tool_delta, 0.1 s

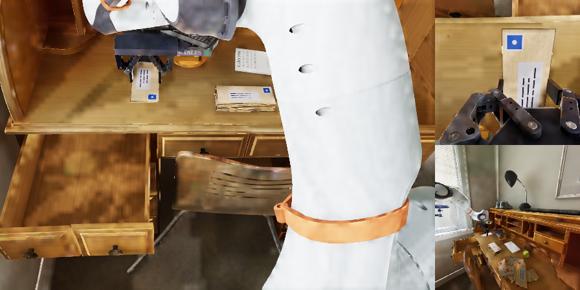R -113 647 751, 0 100 0, -100 0 -9, 69. Camera 713, 9 76 64, 99 -11 0

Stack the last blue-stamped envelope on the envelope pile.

R498501499500500500471
